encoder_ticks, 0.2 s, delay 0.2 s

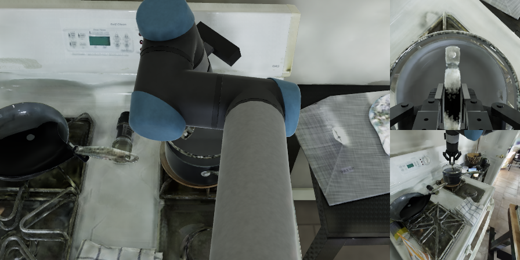R joints -187 -62 81 -124 -103 38, 731 -11 211, 23 -25 -94, -72 -69 1, 15. Camera 170 24 875, 61 -2 -79, 0 -100 2
-81,1337,2972,642,882,2475,15

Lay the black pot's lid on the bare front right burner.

-82,1333,2968,642,882,2475,0
